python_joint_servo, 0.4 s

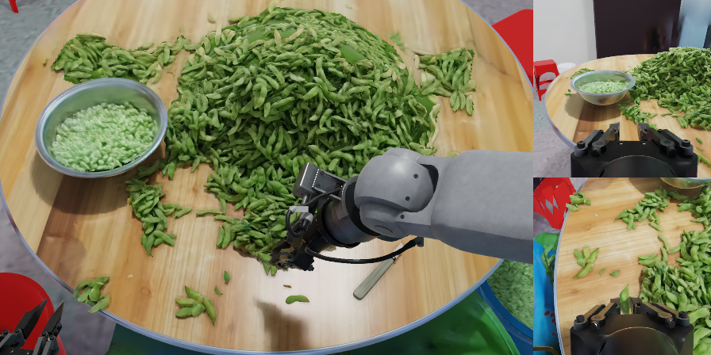R joints 59 58 -108 99 96 -26 -17, 515 -13 92, 19 47 -86, 93 -38 0, 13. L joints 108 -42 -67 -139 -62 28 -5, 432 298 175, 91 -22 -35, -23 -97 2, 23. Camera 113 39 885, 58 -6 -81, -10 -99 0
right.servo_j([1.035, 1.021, -1.879, 1.719, 1.679, -0.447, -0.305])
right.gripper.move(0.013)
left.servo_j([1.887, -0.728, -1.164, -2.422, -1.085, 0.492, -0.085])
left.gripper.move(0.023)

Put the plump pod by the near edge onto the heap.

right.servo_j([0.999, 1.090, -1.928, 1.496, 1.608, -0.382, -0.504])
right.gripper.move(0.011)
left.servo_j([1.839, -0.561, -1.065, -2.455, -1.249, 0.496, -0.331])
left.gripper.move(0.022)
